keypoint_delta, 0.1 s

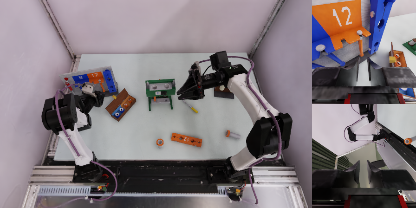R 86 640 423, -97 24 -11, 26 93 -26, 23. L -313 894 602, 36 15 92, 93 0 -36, 25. Camera 960, -1 86 51, 100 1 0

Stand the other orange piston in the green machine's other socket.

R500500500499496501501504499 L501499512492499504499499499
